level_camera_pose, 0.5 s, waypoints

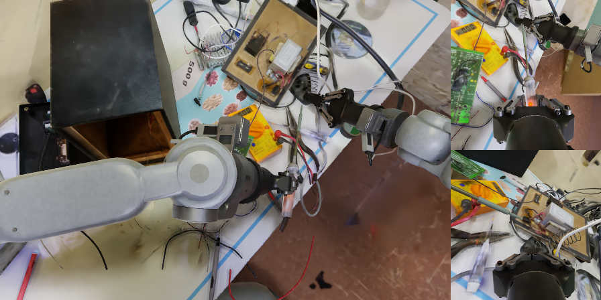R 200 733 395, -56 55 62, 27 -58 77, 0. L 128 653 154, 56 82 15, 83 -53 -20, 26. Camera 754, 0 94 33, 100 0 0
R550683349444555562527442577000 L532663288556582515583447480026

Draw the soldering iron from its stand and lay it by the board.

R550684348444556561527442577000 L516664284549586516585457469000
